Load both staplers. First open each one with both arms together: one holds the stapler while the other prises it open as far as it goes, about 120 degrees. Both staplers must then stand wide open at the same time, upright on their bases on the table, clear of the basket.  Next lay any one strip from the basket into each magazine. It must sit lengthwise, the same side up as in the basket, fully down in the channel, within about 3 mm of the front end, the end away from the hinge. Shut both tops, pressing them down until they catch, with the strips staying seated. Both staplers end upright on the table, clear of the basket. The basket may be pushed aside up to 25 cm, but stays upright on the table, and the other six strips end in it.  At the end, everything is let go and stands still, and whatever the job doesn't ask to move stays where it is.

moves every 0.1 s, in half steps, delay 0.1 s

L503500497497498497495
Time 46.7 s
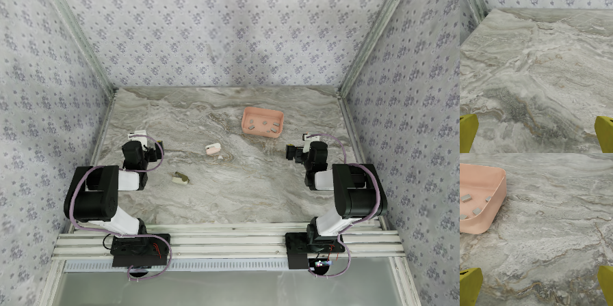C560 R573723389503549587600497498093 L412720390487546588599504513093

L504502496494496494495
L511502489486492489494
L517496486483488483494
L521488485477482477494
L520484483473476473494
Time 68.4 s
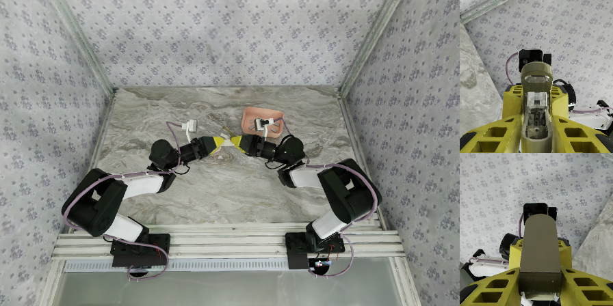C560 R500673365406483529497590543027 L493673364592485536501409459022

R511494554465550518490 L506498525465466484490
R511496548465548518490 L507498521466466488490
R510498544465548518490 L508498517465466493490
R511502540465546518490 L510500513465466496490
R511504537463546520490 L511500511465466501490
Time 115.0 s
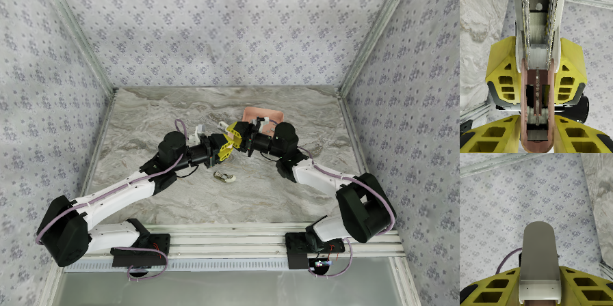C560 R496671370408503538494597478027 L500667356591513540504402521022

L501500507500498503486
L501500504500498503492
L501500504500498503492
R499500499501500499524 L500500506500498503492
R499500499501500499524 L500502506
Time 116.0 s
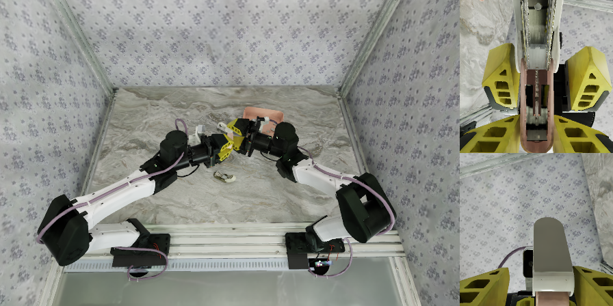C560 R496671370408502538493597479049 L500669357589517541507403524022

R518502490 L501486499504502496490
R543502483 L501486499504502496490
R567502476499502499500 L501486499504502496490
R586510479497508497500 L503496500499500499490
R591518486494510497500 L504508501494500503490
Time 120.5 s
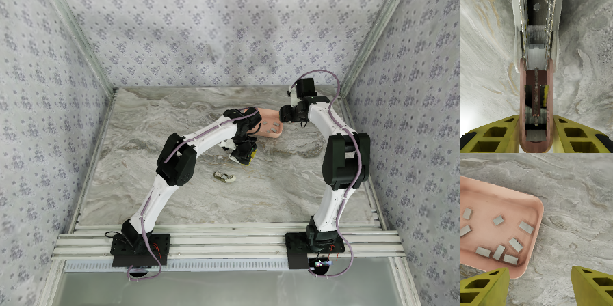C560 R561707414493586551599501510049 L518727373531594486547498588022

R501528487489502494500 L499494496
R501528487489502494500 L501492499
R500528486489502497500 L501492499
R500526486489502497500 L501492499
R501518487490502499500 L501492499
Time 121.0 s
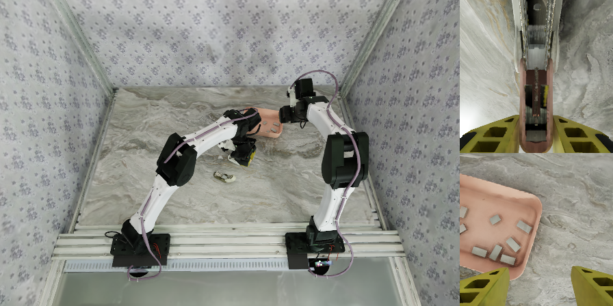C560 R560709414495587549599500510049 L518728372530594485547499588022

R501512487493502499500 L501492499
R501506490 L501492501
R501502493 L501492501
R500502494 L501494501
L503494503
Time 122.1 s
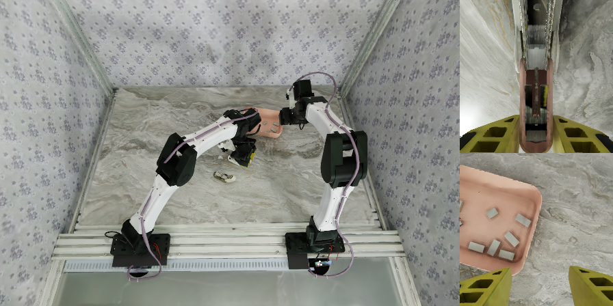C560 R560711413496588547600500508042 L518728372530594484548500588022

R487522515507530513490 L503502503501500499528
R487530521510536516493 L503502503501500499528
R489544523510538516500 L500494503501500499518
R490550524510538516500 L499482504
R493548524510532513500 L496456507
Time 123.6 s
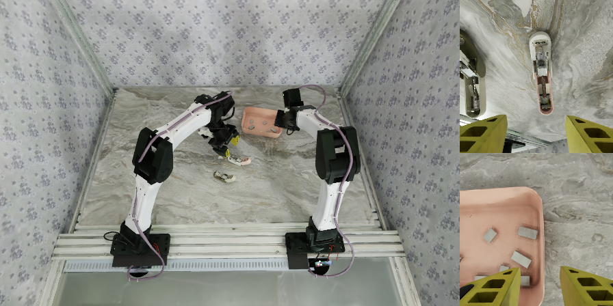C560 R557721416500586551597512480031 L498714379541590486555488582045

R500508503 L457488551530526468500
R500502503 L450482563533524465500
L447484563534526463500
L454486551531524469500
L447488552531526469500
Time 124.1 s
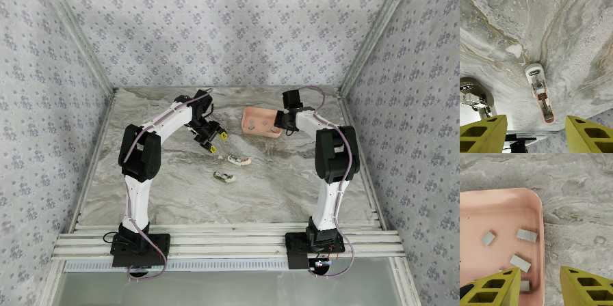C560 R557722417501585552597512479031 L486716387554584490561470574045

L446486553533528468500
L453486546531526469500
L445494549530526470500
L442504546528528469500
L450508541524526473500
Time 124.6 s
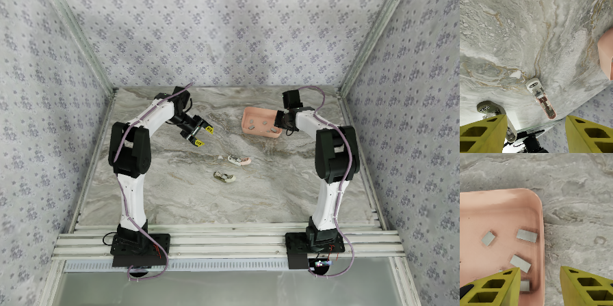C560 R557722417501585552597512479031 L474714394566575494562450560045

L443516542521526473500
L446516539519526473500
L449512536519524473500
L463510525513518479500
L470508515510516482500
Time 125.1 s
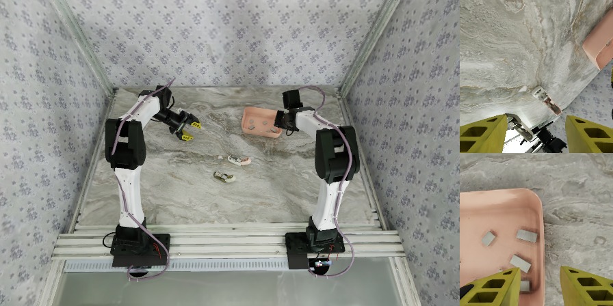C560 R557722417501585552597512479031 L462716402574567495561436547045

L477508514507516482500
L477508517507514482500
L473512515504510484500
L474512511503508486500
L482510510501508487500
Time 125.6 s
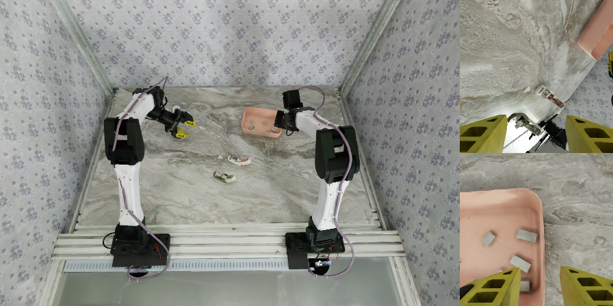C560 R557722417501585552597512479031 L458716404578562492560430539045

L483510511501506487500
L482512510501506487500
L479514510500506489500
L483514508499504490500
L489512506497502491500
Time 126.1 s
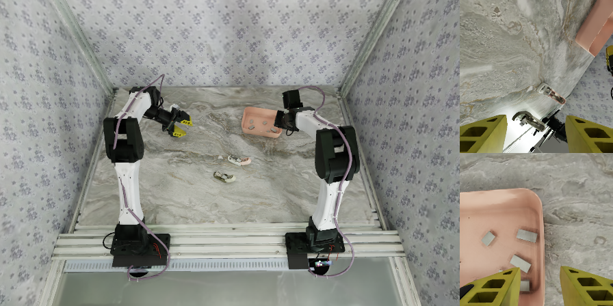C560 R557722417501585552597512479031 L455716406580560491559427534045

L496510501496500493500
L497510503496500493500
L496512504497500494500
L496512504497500494500
L496510504497498494500
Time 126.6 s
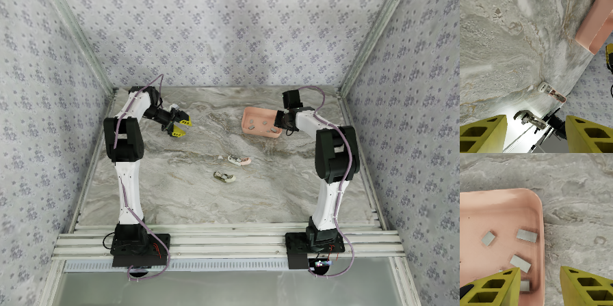C560 R557722417501585552597512479031 L455716405581558490558426534045

L494508503
L497502503
hold
hold
hold
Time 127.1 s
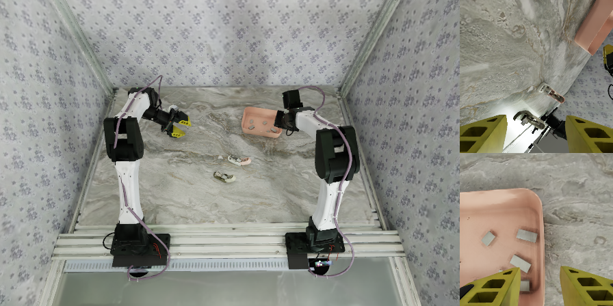C560 R557722417501585552597512479031 L454717406582557490556425535045

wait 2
R500504500
R500508500
R500520500
R499528501
R499530501
R499530507
R497530511
R497534511
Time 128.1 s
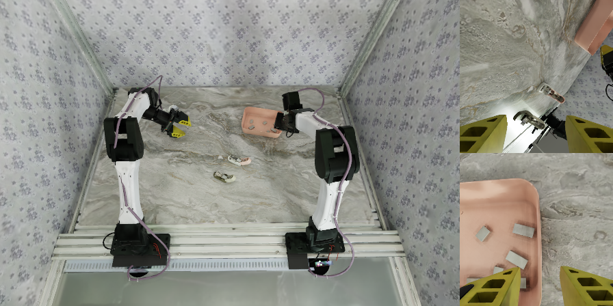C560 R557725415501586551597511479031 L454717406582556490556425536045

R499534510
R499532510504498501500
R497528511
R497522514506498500495
R496518513506498500495
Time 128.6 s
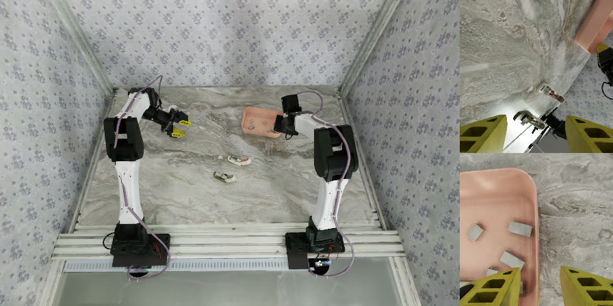C560 R557728415501586550597511479029 L454717406582556490556425536045

R497516511504498501490
R499514510504498501490
R497514508504498501490
R497514508504498501491
R499514507503498500492
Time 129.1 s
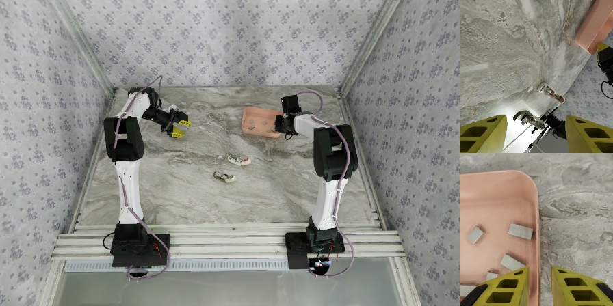C560 R557729416501586552597512479012 L454717406582556490556425536045

R497508506501498501494
R499502504501498501495
hold
hold
hold
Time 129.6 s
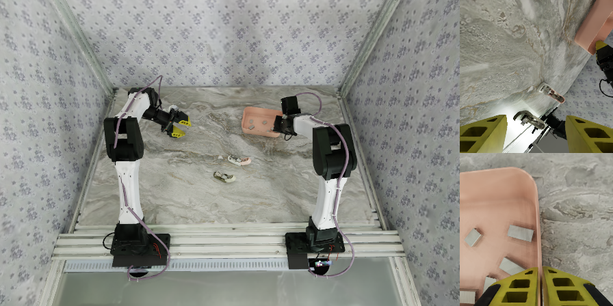C560 R556730417500585553597513480002 L454717406582556490556425536045

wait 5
R501502490499502499500
R504502484
R513502465499510499500
R522500445497518497500
R529502424494526497500
R534502413493532499500
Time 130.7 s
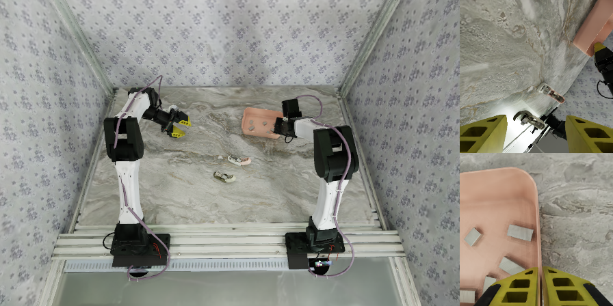C560 R557730414500584555597514479002 L454717406582556490556425536045

R536502408493534499500
R537502407493536499500
R536502411494536497500
R533502420494534497500
R530502431494530497500
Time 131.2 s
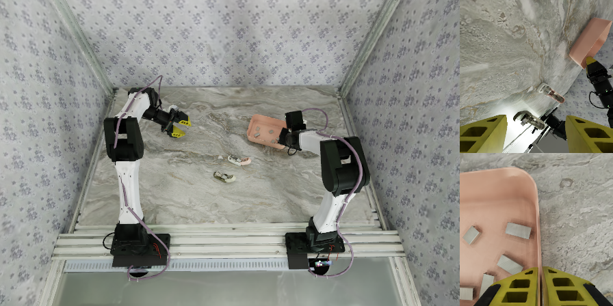C560 R562730398508584553592514464002 L454717406582557490556425536045

R526502441494528497500
R523502446494524497500
R521502451494522497500
R521502453494520497500
R519502456494518497500
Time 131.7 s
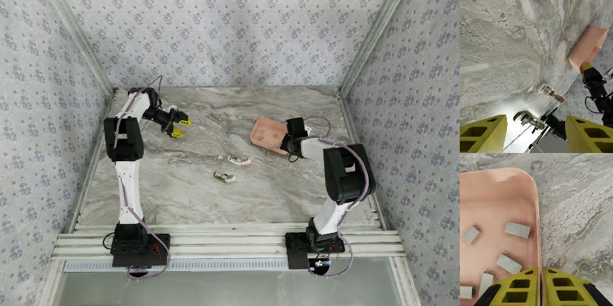C560 R564730392512584552588515456002 L454717406582557490556425536045

R517502460493516496500
R517502460493514496500
R517502460493516496500
R516502459493514496500
R516502465493514496500
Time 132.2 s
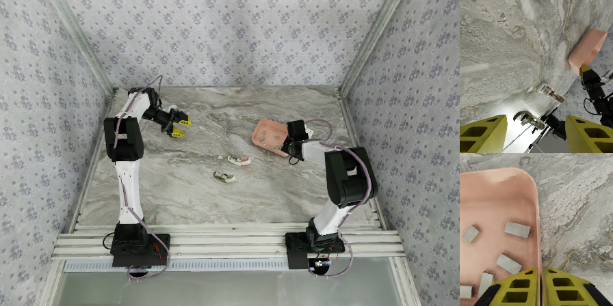C560 R565730389514584552587515452002 L454717406582557490556425536045

R514502469493512496500
R513502470493510496500
R513502470493510496500
R513502470493510496500
R511500475493508496500
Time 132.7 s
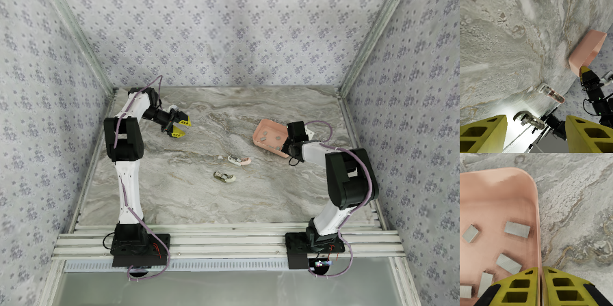C560 R566730388516584552586515450002 L454717406582557490556425536045

R509500483494506497500
R506500489
R504500496
hold
hold
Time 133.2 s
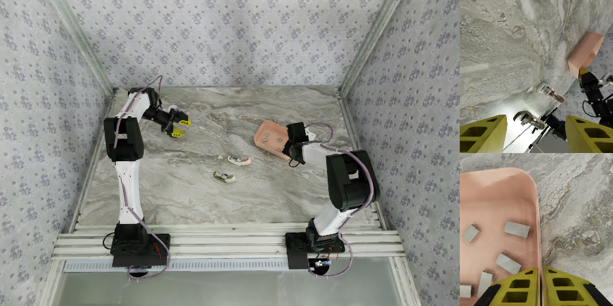C560 R567730386517585550584514447002 L454717406582557490556425536045

hold
R503498500499498499521
R503498500499498499521
R500496503501498499514
R494492514506498503500
R496492516507500504500
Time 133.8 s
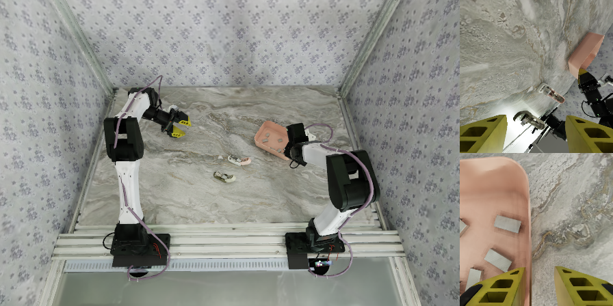C560 R568732384520587546584509447022 L454717406582557490556425536045

R494492514507500504500
R493480516507500504500
R493470516507500504500
R493448516506502506500
R491426517506504506500
R486420528500514508500
R483426531494522511500
R477456531486534514500
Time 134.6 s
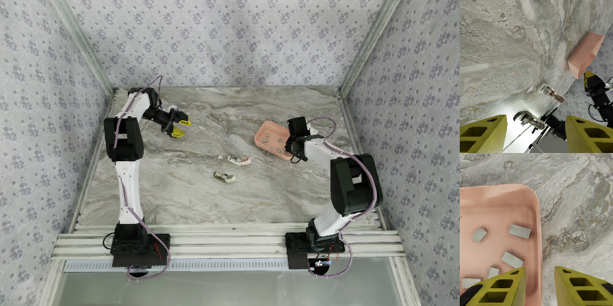C560 R567720388519586547582512445022 L454717406582557490556425536045

R474490522477542517500
R476520515467548518500
R477526511465550518500
R476518513467552518500
R472512514470552521500
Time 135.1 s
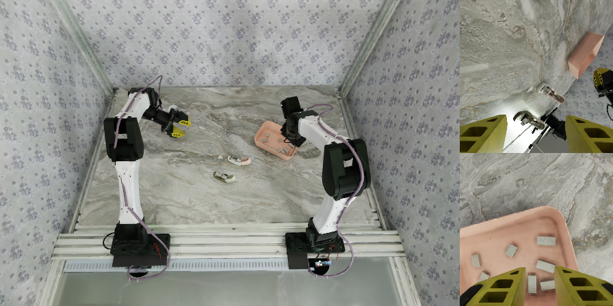C560 R563717396521592532565511425022 L454717406582557490556425536045

R466514511469554522500
R466518508466554522500
R466528503466550522500
R470536493466544520500
R477534480470534515500
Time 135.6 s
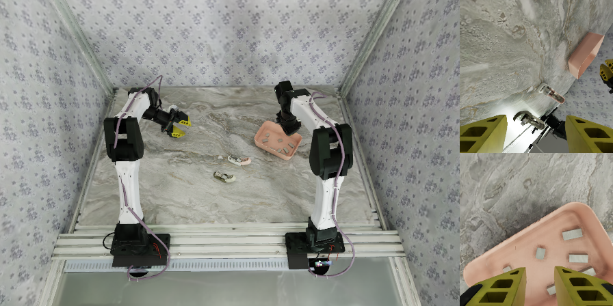C560 R558717404517597517542509410022 L454717406582557490556425536045

R485536479476524510500
R487536479480518508500
R489536486484514507500
R487538490486512508500
R489532491487510507500
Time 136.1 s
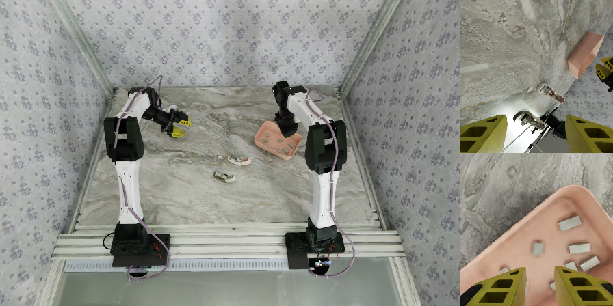C560 R557720403516598510534504406022 L454717406582557490556425536045

R490532493489510506500
R492534494490508504500
R492532494491508506500
R492530494491508506500
R492530494491506506500
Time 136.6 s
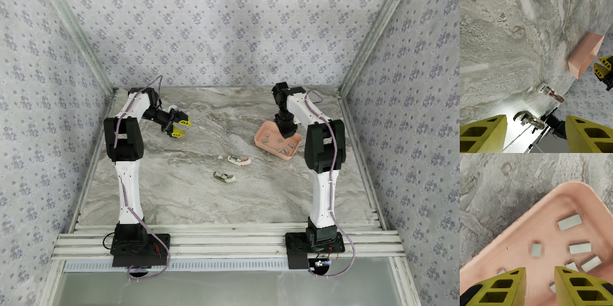C560 R557721403516598508532503405022 L454717406582557490556425536045

R492530494491506506500
R492528494491506506500
R492530494491506506500
R493526496493506504500
R494514497494504503500
R497502500
R499496501
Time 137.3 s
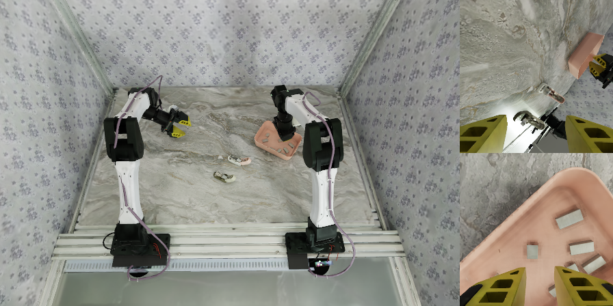C560 R556726402514599504530500405022 L454717406582557490556425536045

R500492503
R499494501
hold
R503500494
R503502494
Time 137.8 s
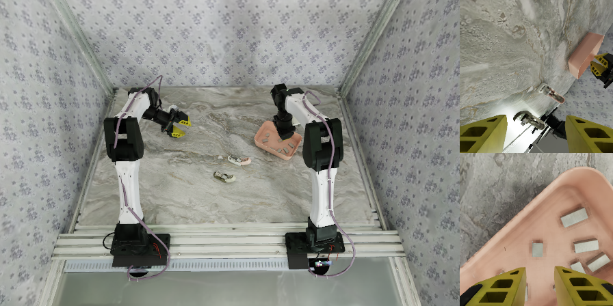C560 R555725403513599505530501404022 L454717406582557490556425536045

R503502494
R501502496
hold
hold
hold
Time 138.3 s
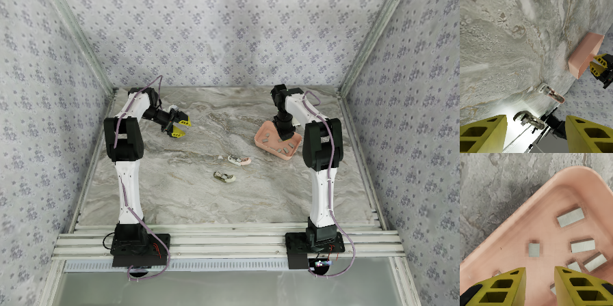C560 R555725402513599504529500404022 L454717406582557490556425536045

R501502501503500497500
R500506503506502494500
R503516506509504492500
R503524509513506487500
R501532513516506485500
R501532518520504486500
R501526521518504487500
R504524521517504492500
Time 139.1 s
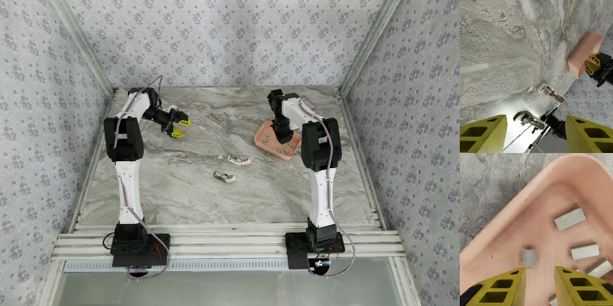C560 R555731401519598505527500404022 L454717406582557490556425536045

R503518523516502493500
R503522517511502494500
R503520514510500496500
R503522511509500494500
R503524509507500496500
